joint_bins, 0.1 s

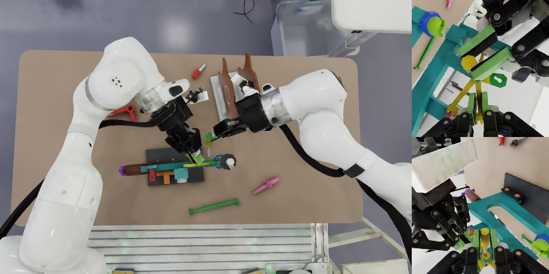R joints -47 66 88 -102 -6 120 19, 542 -52 223, -34 81 -47, 4 -49 -87, 12. L joints -31 47 21 -60 -71 57 5, 481 -14 242, -78 -54 -32, 4 -56 83, 7. Camera 476 10 1020, 8 -6 -99, 0 -100 6

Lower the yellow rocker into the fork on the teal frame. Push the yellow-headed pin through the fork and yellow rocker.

127 128 128 126 128 129 128 0 128 128 128 129 128 128 128 0
